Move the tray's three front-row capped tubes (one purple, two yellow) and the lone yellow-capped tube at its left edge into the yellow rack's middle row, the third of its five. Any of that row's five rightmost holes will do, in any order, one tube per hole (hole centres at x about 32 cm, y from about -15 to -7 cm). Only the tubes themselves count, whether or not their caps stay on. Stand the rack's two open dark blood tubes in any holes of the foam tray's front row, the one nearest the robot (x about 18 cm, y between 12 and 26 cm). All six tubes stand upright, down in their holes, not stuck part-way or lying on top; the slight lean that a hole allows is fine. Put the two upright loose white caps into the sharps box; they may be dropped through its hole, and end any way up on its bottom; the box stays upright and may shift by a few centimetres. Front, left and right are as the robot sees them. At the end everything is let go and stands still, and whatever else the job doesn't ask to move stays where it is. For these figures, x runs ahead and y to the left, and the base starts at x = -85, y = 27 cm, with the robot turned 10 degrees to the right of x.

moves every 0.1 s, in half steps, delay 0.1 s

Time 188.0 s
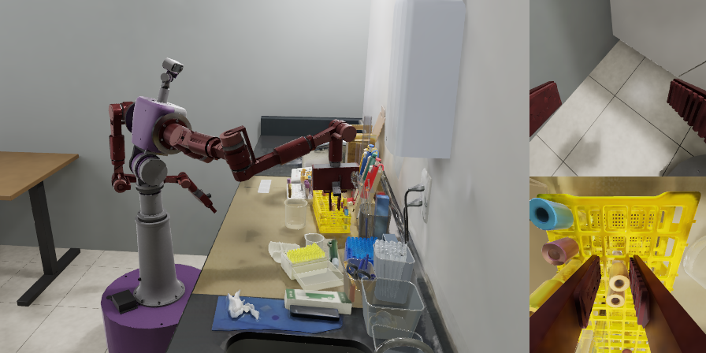C521 R560679635503600502400503499023e477623597 L418798905548581533554502416092e304723834 E458533

hold
hold
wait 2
R500474500
R500448500
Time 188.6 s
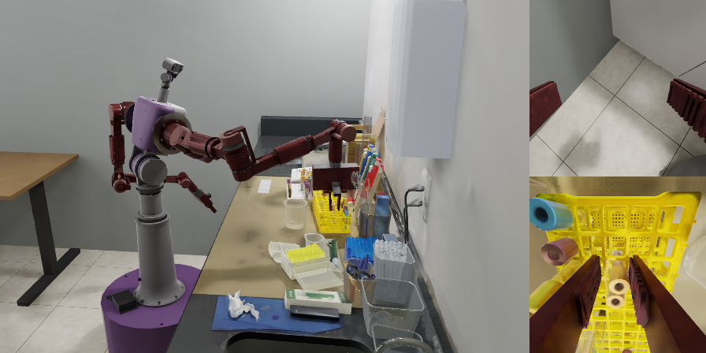C521 R560678635503600502400503499022e478623597 L418798905548581533554502416092e304723834 E458533

R491434509500500500506
R480430517500500500506
R471442528
R464458537
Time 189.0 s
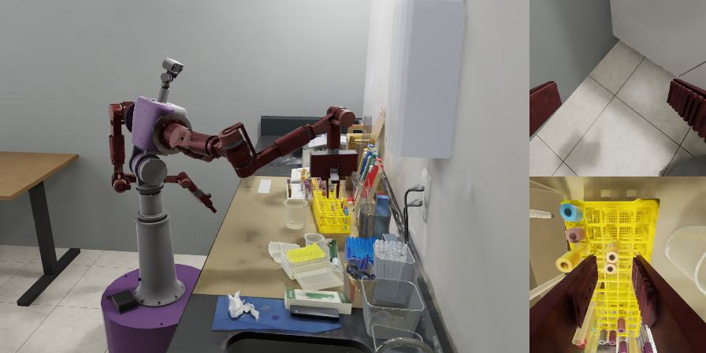C521 R557666637503600502400503500028e479621598 L418798905548581533554502416092e304723834 E458533

R460464537
R458464537
R476480521
R495494507
